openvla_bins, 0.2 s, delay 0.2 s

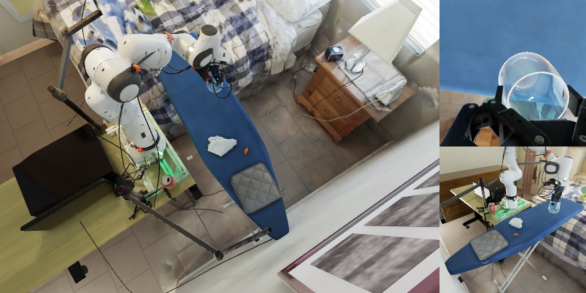R -33 -365 1314, 2 32 95, -61 -75 26, 78. Camera 1271, 0 -30 -95

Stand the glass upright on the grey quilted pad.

145 163 116 128 133 144 109
